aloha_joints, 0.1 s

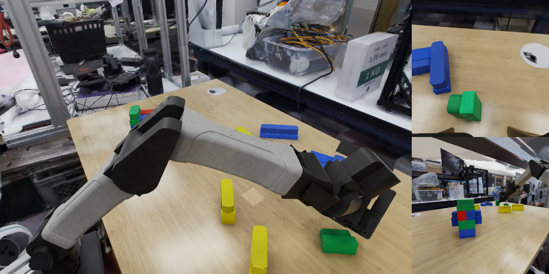R joints -25 138 112 -17 -32 -26, 577 -188 48, 79 23 -58, 27 -96 -1, 74. Camera 161 -406 514, 34 76 -55, 90 -43 -5
[-0.438, 2.414, 1.963, -0.305, -0.567, -0.461, 1.00]

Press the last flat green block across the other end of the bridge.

[-0.415, 2.368, 1.899, -0.251, -0.522, -0.417, 1.00]
